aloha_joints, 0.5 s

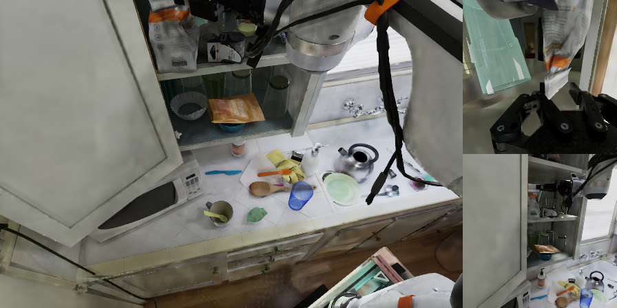R joints -9 -10 9 -100 91 140 -90, 680 116 826, 77 64 -4, -64 77 0, 48. Camera 171 317 1046, 49 -30 -82, -52 -86 0
[-0.166, -0.181, 0.162, -1.749, 1.585, 2.446, -1.573, 0.55]

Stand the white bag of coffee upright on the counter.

[-0.156, -0.118, 0.173, -1.674, 1.567, 2.471, -1.557, 0.55]
